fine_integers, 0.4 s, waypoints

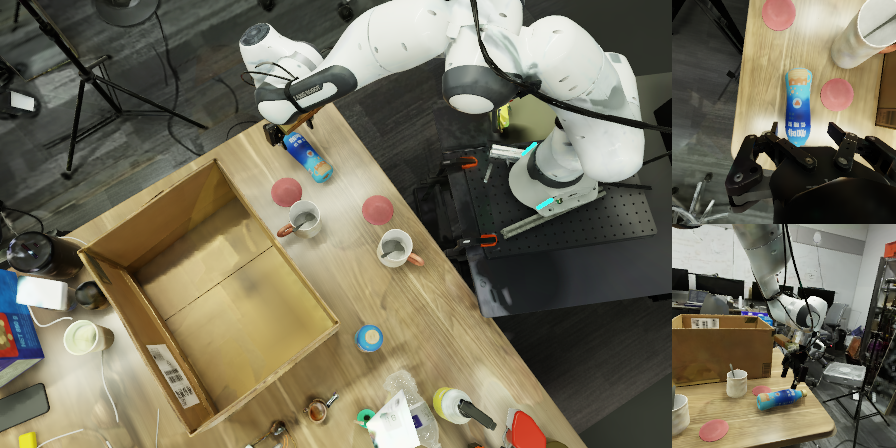R 592 -206 94, -16 23 -96, 83 55 -1, 84. Camera 570 360 1233, -4 -27 -96, -99 14 0
59188,-20632,9362,-13657,-25376,-1884,8368

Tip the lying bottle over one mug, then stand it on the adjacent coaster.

59121,-20406,2133,-13591,-25439,-1824,8367
